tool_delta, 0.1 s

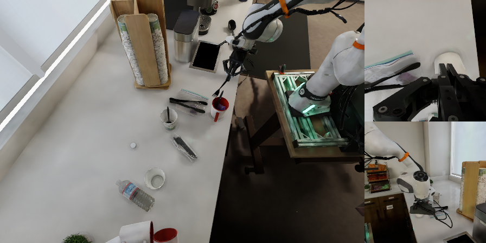R 249 718 628, -25 87 -43, 77 -9 -63, 7. Camera 857, 0 89 45, 100 0 0

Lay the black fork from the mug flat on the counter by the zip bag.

R528477518497489480493
